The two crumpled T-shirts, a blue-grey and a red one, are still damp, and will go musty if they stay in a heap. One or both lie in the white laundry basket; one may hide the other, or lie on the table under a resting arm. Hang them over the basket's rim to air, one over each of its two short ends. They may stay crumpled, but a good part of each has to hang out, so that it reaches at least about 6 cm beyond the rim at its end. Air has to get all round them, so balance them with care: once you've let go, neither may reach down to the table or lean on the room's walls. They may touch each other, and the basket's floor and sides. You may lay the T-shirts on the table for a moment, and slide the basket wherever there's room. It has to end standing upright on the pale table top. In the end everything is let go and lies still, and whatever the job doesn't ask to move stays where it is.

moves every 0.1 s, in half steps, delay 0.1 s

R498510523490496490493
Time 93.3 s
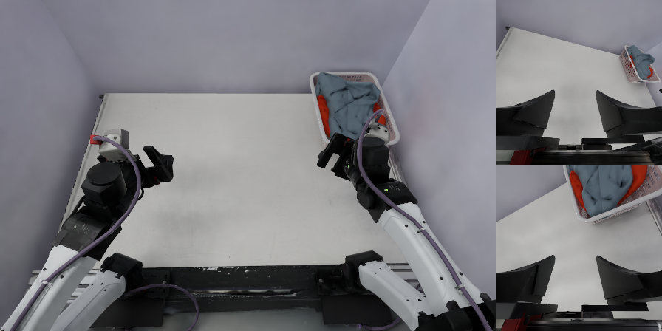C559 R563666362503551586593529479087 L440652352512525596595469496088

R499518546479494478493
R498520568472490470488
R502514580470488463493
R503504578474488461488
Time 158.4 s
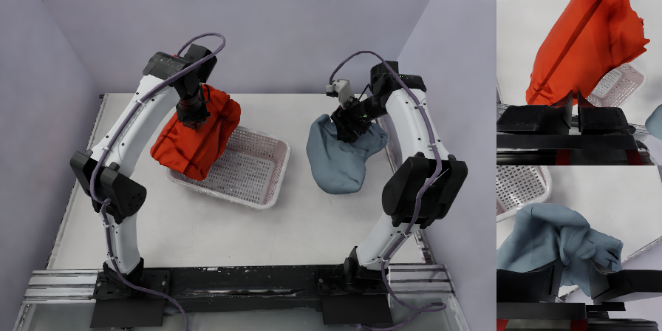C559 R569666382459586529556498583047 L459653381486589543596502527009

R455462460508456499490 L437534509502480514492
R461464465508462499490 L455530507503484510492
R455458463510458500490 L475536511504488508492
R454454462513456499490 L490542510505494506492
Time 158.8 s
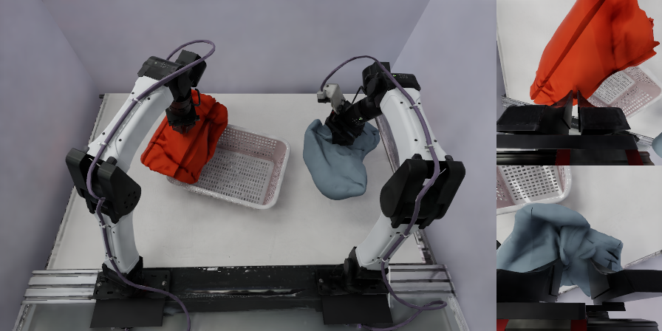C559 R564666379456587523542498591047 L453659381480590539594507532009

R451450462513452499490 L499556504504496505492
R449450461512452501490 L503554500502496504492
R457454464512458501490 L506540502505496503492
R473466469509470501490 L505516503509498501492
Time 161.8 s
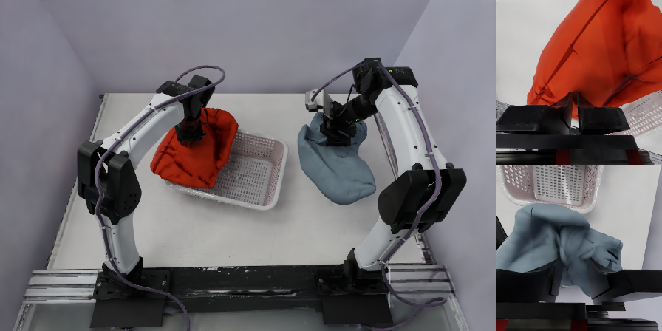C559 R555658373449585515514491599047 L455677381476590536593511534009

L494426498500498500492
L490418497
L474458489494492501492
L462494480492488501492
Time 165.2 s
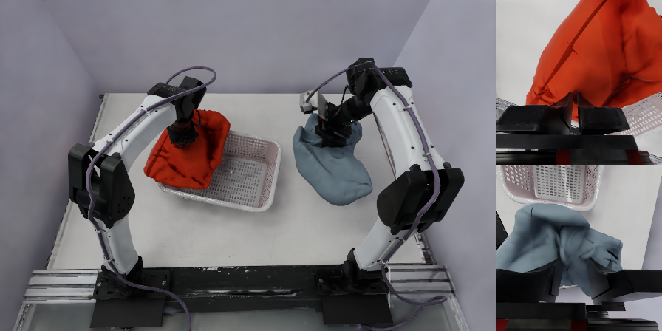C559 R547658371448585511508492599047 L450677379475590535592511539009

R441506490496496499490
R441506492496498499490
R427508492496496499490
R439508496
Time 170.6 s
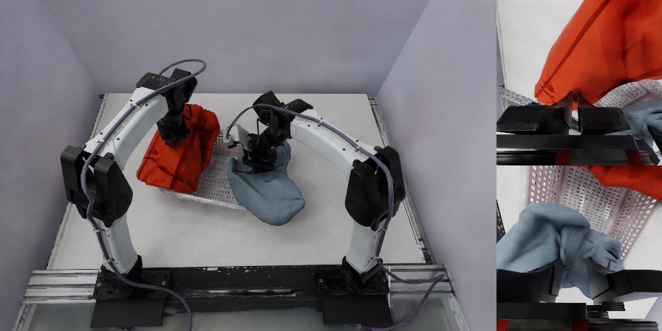C559 R505681362447585495490500600046 L445673376473592529590514542009

R502498497 L497502505511502498492
R502498497 L498500503510502500492
R502498497 L496504502510502500492
R502498497 L496508502509502501492
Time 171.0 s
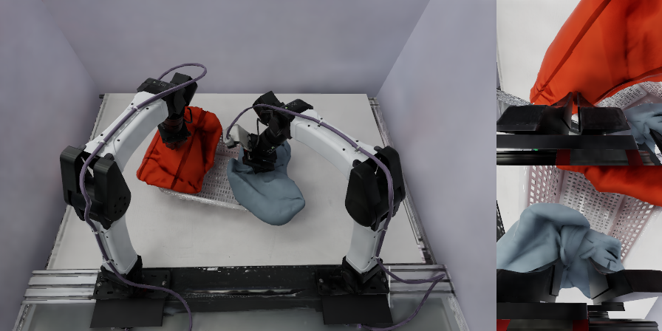C559 R505681362447585495490500600046 L445674376473591531590512542009

R502498497 L496512502509502501492
R502498497 L496512502507502500492
R501498496 L494508501506502502492
R501498496 L491500499508502503492
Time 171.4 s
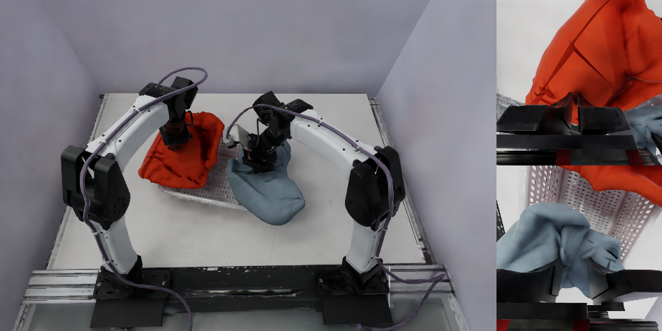C559 R505681362447585495490500600046 L445678377475591531590510542009

R502498497 L490496497506502505492
R502498497 L490496497506502505492
L490494497504502505492
L488494496504502505492
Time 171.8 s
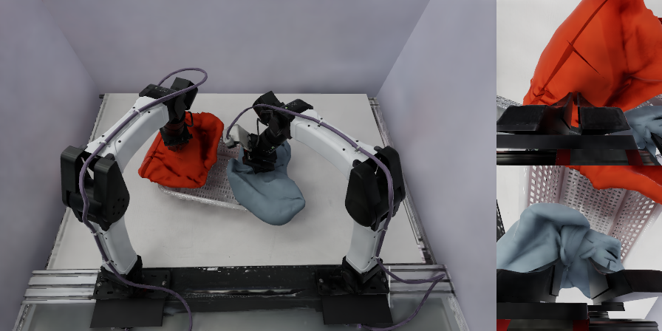C559 R505681362447585495490500600046 L446678377475591532590509542009

L490494497504502505492
L490494497504502505492
L490496497501500506492
L490498497500500507492
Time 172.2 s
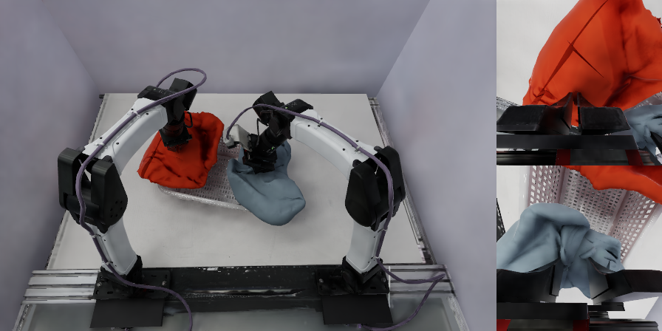C559 R505681362447585495490500600046 L445677377476591534590508542009

L491498499500500507492
L491498499
L491498499
L494500498
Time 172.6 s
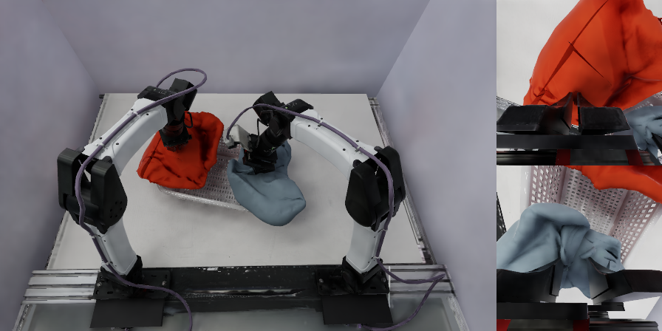C559 R505681362448585494490501599045 L445677377474590535590510542009

L497500498
hold
hold
hold
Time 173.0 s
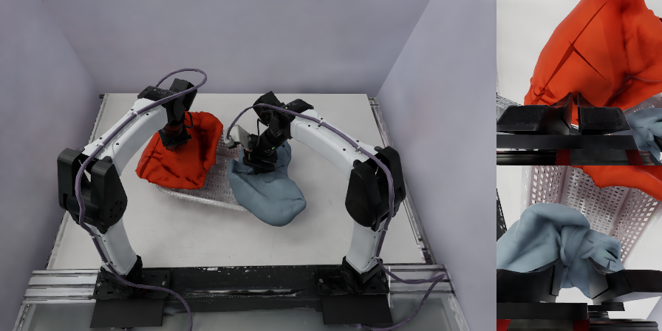C559 R505681361448585494490501599045 L444677377473590535590511542009

hold
hold
L508500499
L514500498
L514500498
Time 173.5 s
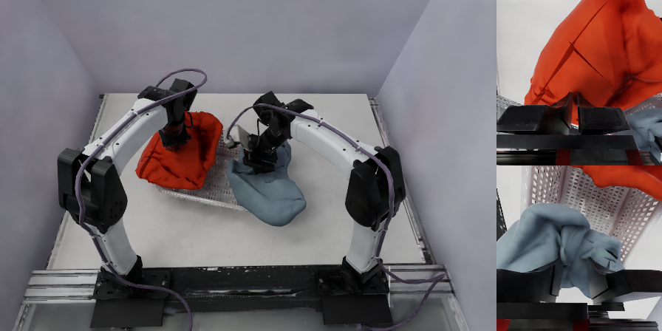C559 R505681361448585494490501599045 L444677377472590535590512542009

L513506499
L513510502
R499500504500498500529 L512510504500498493516
R499500504500498500529 L513510502500498493516
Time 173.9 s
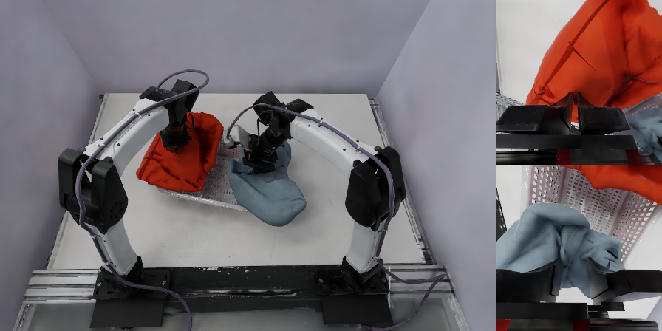C559 R505681361448585494490501599046 L444677376471589534590513541010

R498500503500498500527 L513512502500498493514
R496498502 L518512503500498490500
L520512502500500490500
R498500503 L522510504501500488500
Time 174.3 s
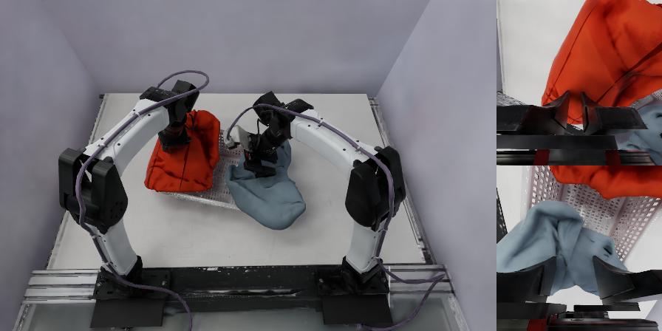C559 R505680361448585493489501599073 L443677376469589534590515541024

R498500503 L522510504499500487500
R498502503 L522510504501500488500
R498504503 L521506505500500490500
R499504502 L515504506500498493500
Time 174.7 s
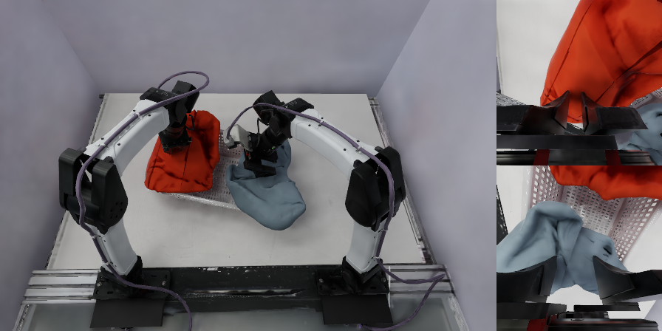C559 R505680362448585494489500599073 L445678375472590533590513541024

R497506500 L510502507
R497506500 L505502506
R497504500 L504500508
L503496507
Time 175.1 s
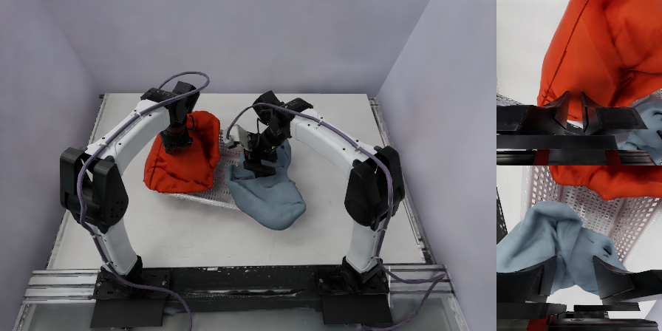C559 R505681362448585493489501599073 L445679375473591532590512542024

L503496507
L501494506
L501494506
L499494504
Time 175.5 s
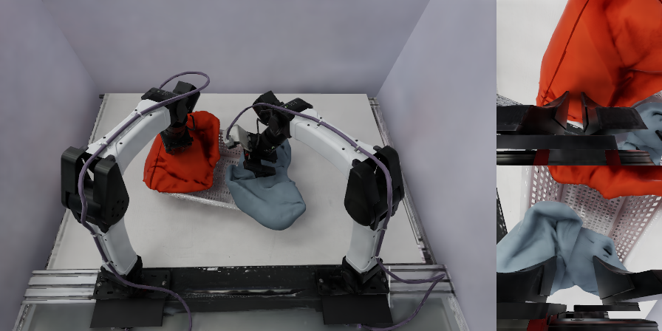C559 R505681362448585493489501599073 L446679376473591533590512542024

L499496504
hold
hold
hold
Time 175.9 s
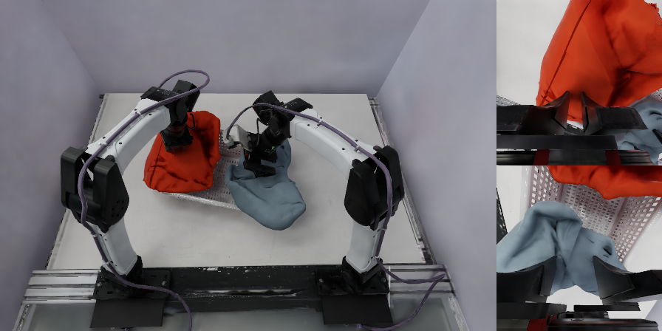C559 R505681362448585493489501599073 L446678377473590534590511542024

L498502496
hold
L497500498
L497500498
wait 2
R511466498 L504478488
R520430497 L512456479
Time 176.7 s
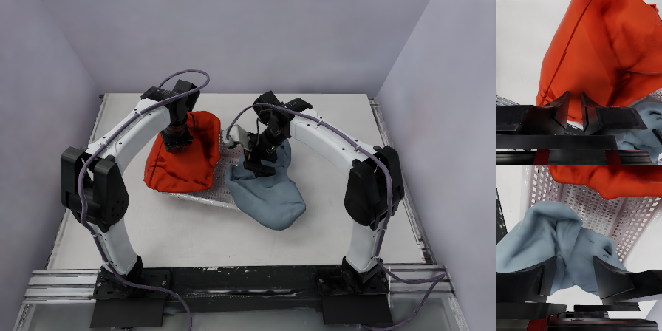C559 R505680362448585493489501599073 L446678377473590534590511542024

R535406486500502503500 L510424463504504501519
R553398471 L507402446509506501519
R573420449496512509500 L473416431518516503523
R580428439497520518500 L444422428529522504510
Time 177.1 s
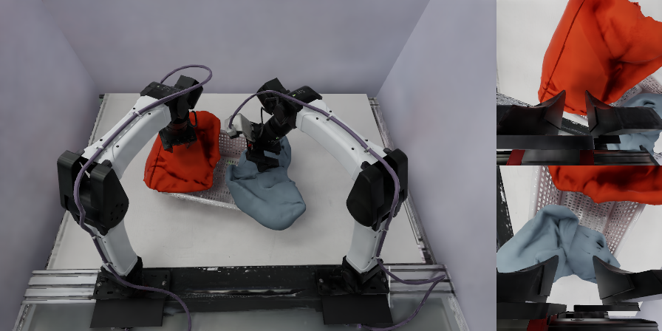C559 R510667361445584497492498600073 L448668371476589539592508538048

R562448444499518519500 L442448444526520504507
R558464443498522523506 L438466460529522504510
R552480449500524527506 L438478477534526504509
R548498453495522524505 L444494479526524504506
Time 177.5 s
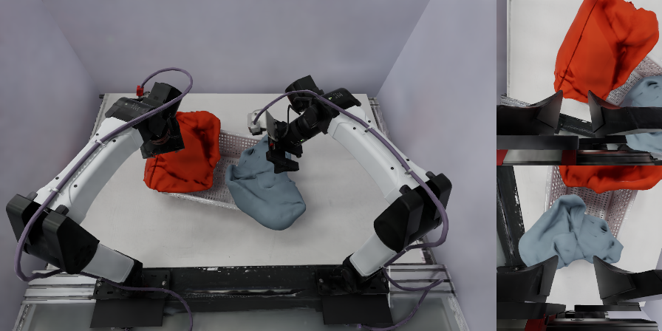C559 R519661354438579503501497600078 L439663362479584551595505531060

R553486454500526527500 L444478475532528503510
R550478455504526532500 L450466481539532501509
R543488457500522527500 L458480482532530501507
R547486455500522527506 L456478479533532502510
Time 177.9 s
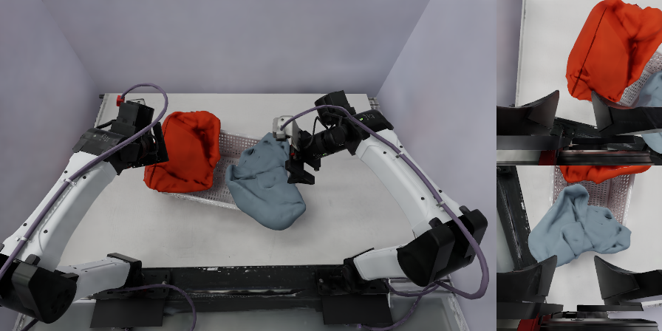C559 R530658347430570515517495598080 L428660355484574565598502522071

R539486459500520527506 L463478486532534501510
R543496457499522526500 L463486483530534502507
R527498465498514520500 L480486490523528502500
R518496468499510519500 L492486497522528501509
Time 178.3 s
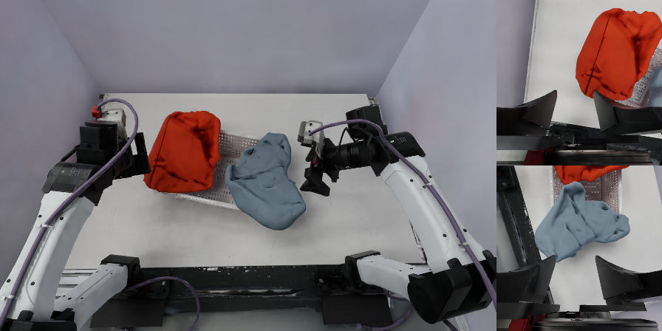C559 R537655342425562525528495596084 L420657351489565575599501514080

R514502473496508516500 L497490500519528501509
R520508472494510515500 L490496497517524500507
R517506473495508514500 L491492496517522500500
R513506472495506514500 L497488500517522500500
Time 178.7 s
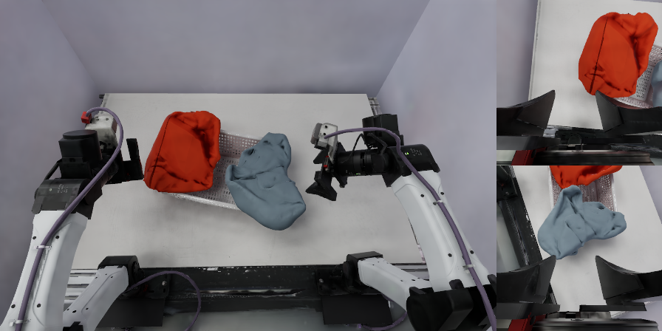C559 R540654341424558530533495594084 L417657349493562579600500509087

R511510471493504513500 L502492501514520500500
R509512470492504511500 L502494501514520500500
R509512470493504510500 L500496500514518500500
R508512471493502510500 L499494502514518500500
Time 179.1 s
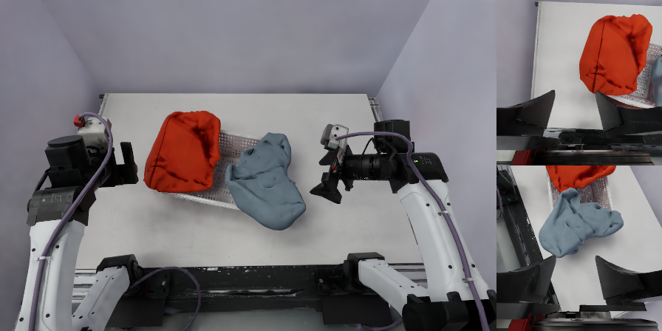C559 R542653339423554533537496593084 L415656347496558581600500504087

R503514475493500507500 L504494505512516501500
R501516478492498504500 L509494509510514500500
R497520480492496504500 L511496508507512500500
R496518482492496504500 L509498509507510500500
